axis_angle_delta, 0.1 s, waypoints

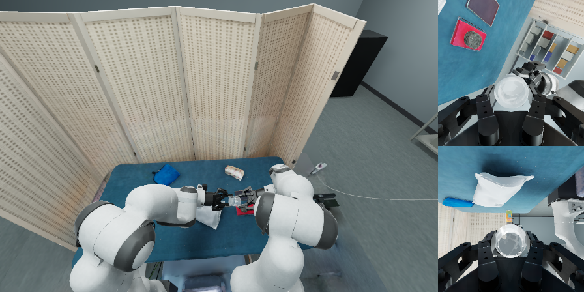R 394 -204 206, -8 93 -35, -100 -9 0, 47. L 394 -148 217, 7 -94 -33, 47 -26 84, 50. Camera -83 -70 1144, 70 -2 -71, -2 -100 1

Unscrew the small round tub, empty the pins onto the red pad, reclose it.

right position: 0.3 -0.4 -0.6; rotation: 0.18 -0.20 -0.96 0.9; gripper: 0.7
left position: -0.1 -0.1 0.0; rotation: 0.61 0.60 0.51 0.6; gripper: 1.1
